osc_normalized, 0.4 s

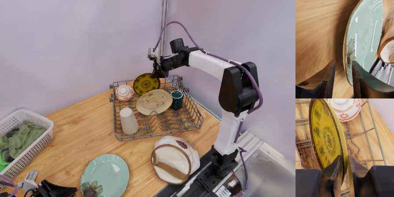R 484 -310 234, 68 53 -50, 72 -61 33, 7. L 263 226 41, 37 -80 -48, -4 -53 85, 23. Camera -47 89 684, 60 -41 -68, -57 -82 0

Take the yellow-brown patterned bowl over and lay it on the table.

[0.173, 0.291, 0.183, 0.263, 0.149, -0.100, 1.00, 0.049, 0.014, 0.209, -0.011, -0.022, 0.039, -0.10]
